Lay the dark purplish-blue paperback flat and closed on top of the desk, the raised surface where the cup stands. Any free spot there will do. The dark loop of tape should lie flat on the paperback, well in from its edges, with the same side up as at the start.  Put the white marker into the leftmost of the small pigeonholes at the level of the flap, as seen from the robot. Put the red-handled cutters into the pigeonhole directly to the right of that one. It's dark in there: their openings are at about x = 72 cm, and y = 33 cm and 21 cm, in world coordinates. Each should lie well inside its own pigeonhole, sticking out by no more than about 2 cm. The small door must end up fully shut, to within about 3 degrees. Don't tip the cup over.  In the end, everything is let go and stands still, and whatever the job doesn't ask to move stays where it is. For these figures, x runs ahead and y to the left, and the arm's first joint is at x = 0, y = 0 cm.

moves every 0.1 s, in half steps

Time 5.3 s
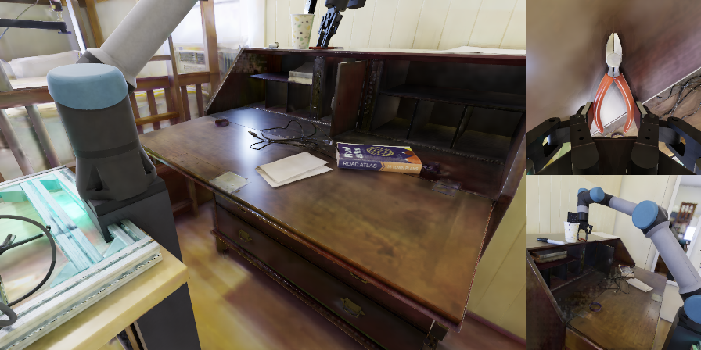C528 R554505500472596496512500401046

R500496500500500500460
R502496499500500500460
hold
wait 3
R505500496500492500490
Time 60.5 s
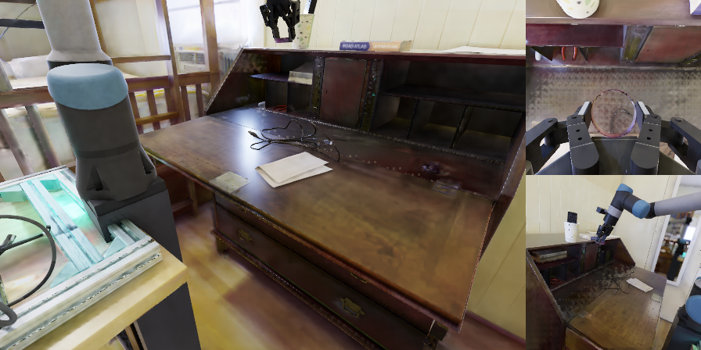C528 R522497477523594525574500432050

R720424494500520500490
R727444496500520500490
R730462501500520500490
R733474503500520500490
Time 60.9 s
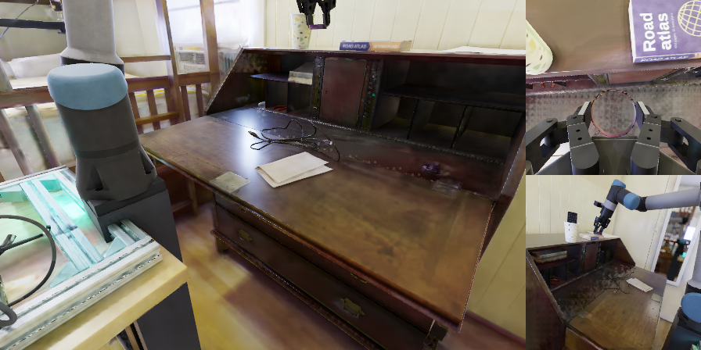C528 R548490477525594523568500426050

R731486503500518500490
R731494503500518500490
R710514503500514500490
R689532502500510500490
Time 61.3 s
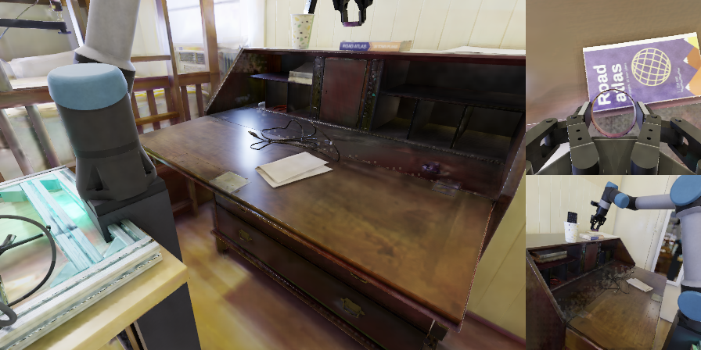C528 R572488478526594521563500422050

R648542499500506500490
R615548499
R577546498
R548544498
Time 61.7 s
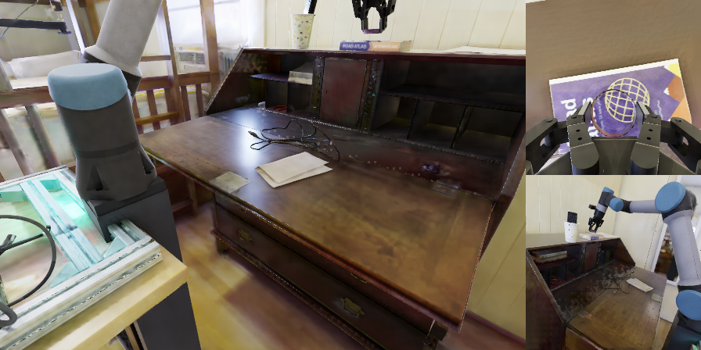C528 R590494479527594521561500421050

R527532498
R516520497
R510512497
R505506496
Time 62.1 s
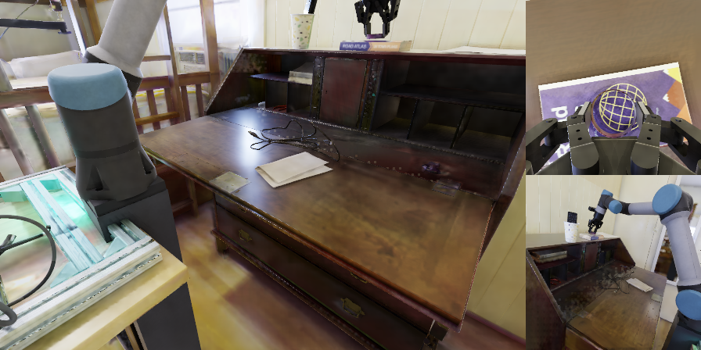C528 R592497479527594521561500421050

R503504497
R503504497
R501504498
R501504498
hold
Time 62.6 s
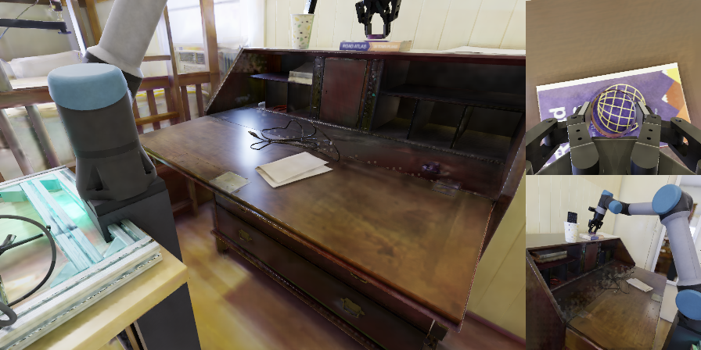C528 R593497478527594521561500420050

hold
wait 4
R500498500500500500522
R500496500500500500522
R500496500500500500522
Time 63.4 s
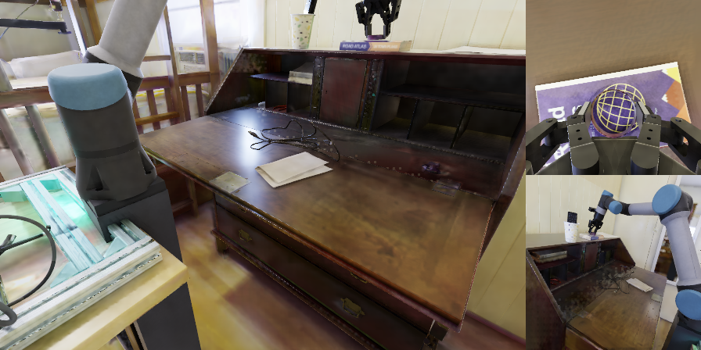C528 R593497478527594521561500420050

R500496500500500500522
R498482499500500500522
R494468495500500500508
R488444487
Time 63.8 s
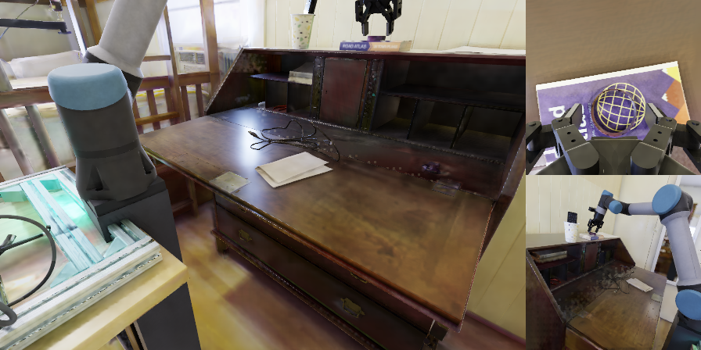C528 R593497478526594521561500420072

R481422479
R463404461
R448394445
R441398436
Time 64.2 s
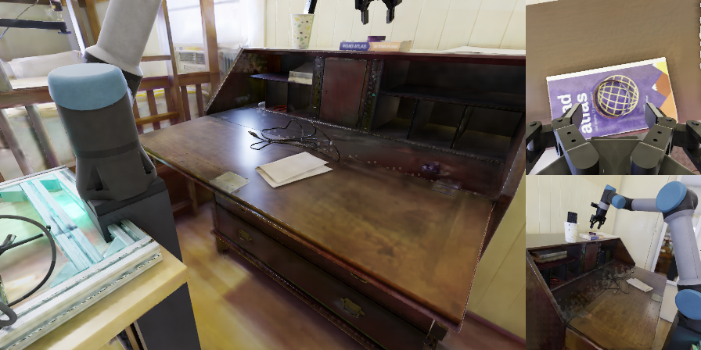C528 R589488474526594520561500420072

R439406435
R448424445
R457440454
R470458469
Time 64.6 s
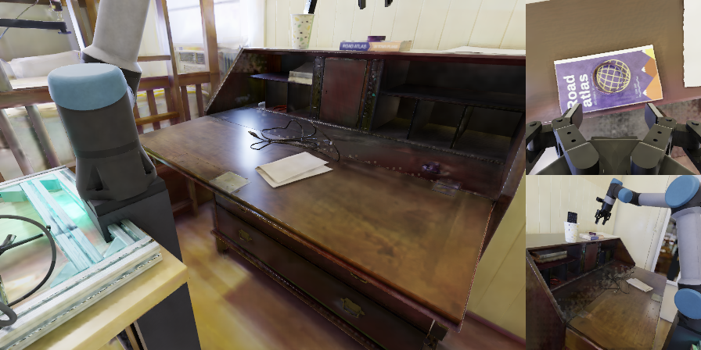C528 R583479467527594521561500420072

R480472481
R488482489
R492488494
R495490497
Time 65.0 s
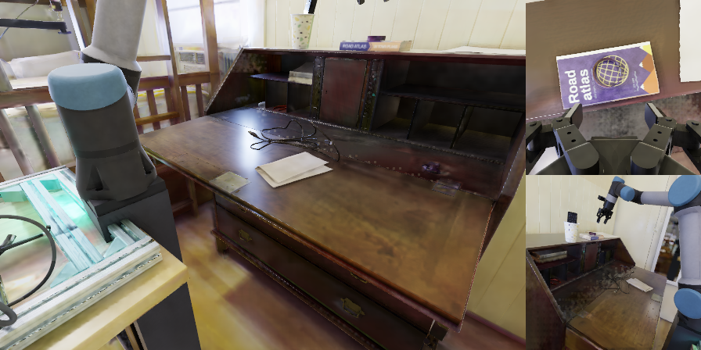C528 R581476465527594521561500420072

R498494499
hold
hold
hold
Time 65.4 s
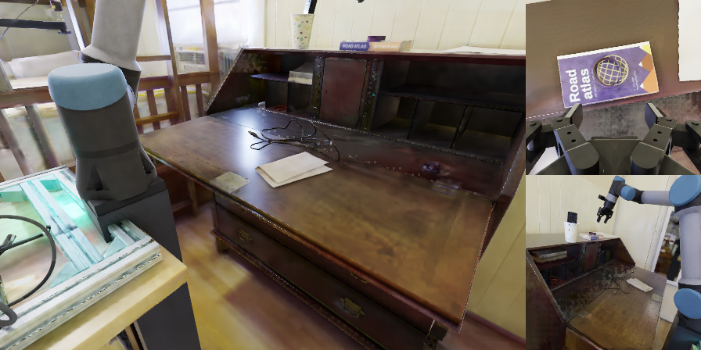C528 R581476465527594521561500420072

R502502501
hold
hold
hold
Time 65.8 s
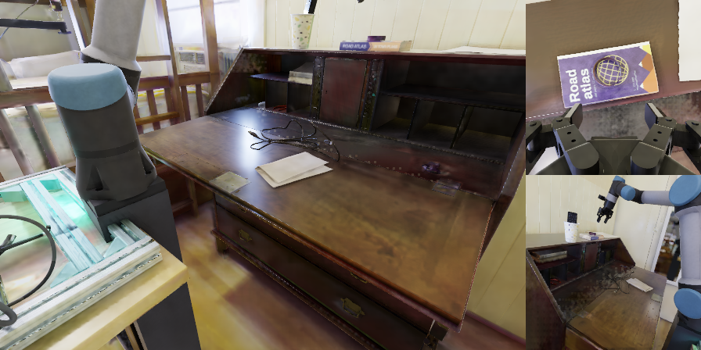C528 R581476465527594521561500420072

hold
hold
hold
hold
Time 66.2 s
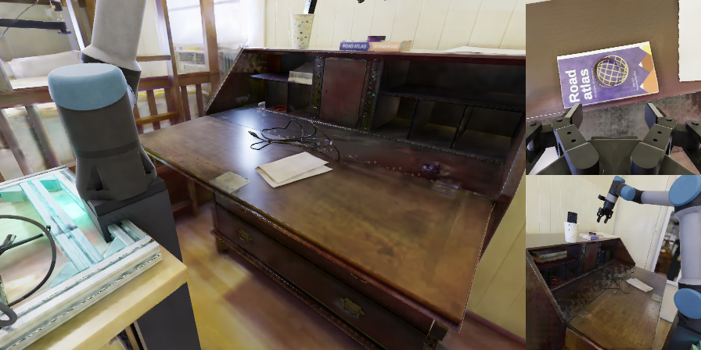C528 R581476465527594521561500420072

hold
hold
hold
hold
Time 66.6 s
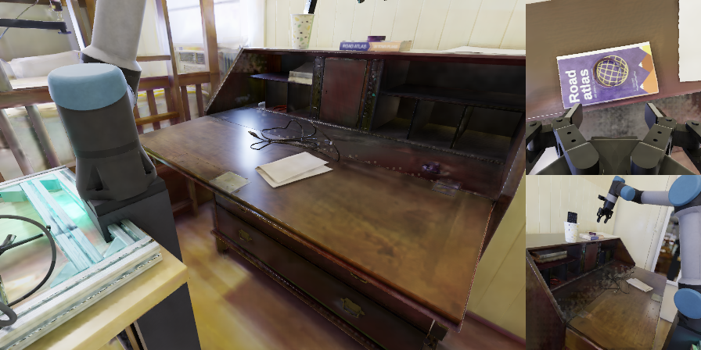C528 R581476465527594521561500420072

done
